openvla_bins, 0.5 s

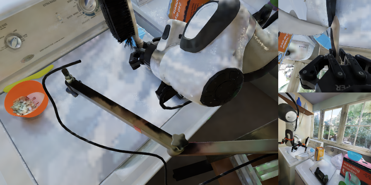R 4 -140 557, -35 -39 85, -82 56 -8, 23. Camera 533, 0 -46 -89

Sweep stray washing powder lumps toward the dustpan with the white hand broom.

127 128 128 128 128 128 0
